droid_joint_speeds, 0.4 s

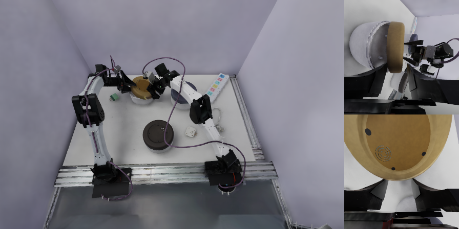R joints 32 152 148 -51 -22 -27, 498 57 76, 26 60 -75, 91 -41 -1, 70. L joints 6 138 120 -43 63 -21, 518 198 134, 30 -87 -40, -4 -43 90, 60. Camera -135 6 857, 51 -5 -86, -8 -100 2

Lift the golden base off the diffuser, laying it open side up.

[0.00, -0.02, -0.03, 0.02, 0.00, 0.00, 0.21, 0.00, 0.01, 0.01, -0.01, 0.00, 0.01, 0.31]
